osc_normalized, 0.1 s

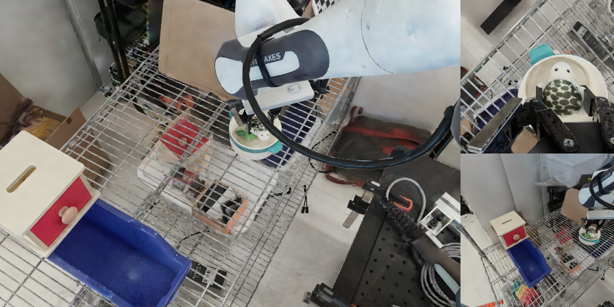R 644 -112 78, -11 6 -99, 63 77 -2, 51. Camera 393 402 847, 29 -45 -84, -84 -54 0

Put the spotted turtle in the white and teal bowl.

[-0.002, 0.002, -0.018, 0.000, 0.000, 0.000, 0.74]
